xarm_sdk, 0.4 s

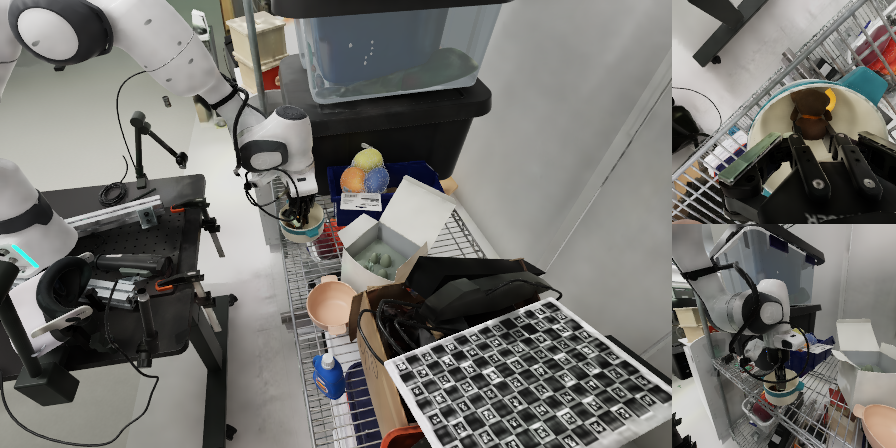R 617 71 23, 0 -1 -100, 60 80 -1, 28. Camera 613 -675 776, 9 69 -72, 99 -13 0
arm.set_servo_cartesian([616.7, 70.9, 22.7, -179.6, 0.2, 143.2])
arm.set_gripper_position(274)

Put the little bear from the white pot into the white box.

arm.set_servo_cartesian([614.5, 70.1, 26.5, -179.6, 0.1, 143.1])
arm.set_gripper_position(2)
